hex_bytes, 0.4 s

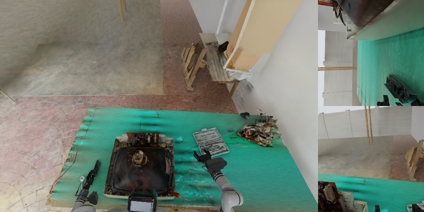R 278 962 449, -24 41 88, 97 5 24, 62. L -483 1268 410, 3 33 94, 0 95 -33, 45. Camera 1310, 1 76 65, 100 -2 0

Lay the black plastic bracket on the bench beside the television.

6786C575388E49A7A113180165465F8067E481312E
